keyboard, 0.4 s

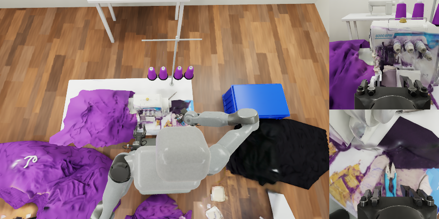R 150 1371 361, -15 96 22, 81 -1 59, 44. L -174 1256 282, 2 43 90, 100 0 -2, 49. Camera 1403, 1 95 31, 100 -1 0

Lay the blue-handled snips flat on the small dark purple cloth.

R> a1 f7 w1 x1
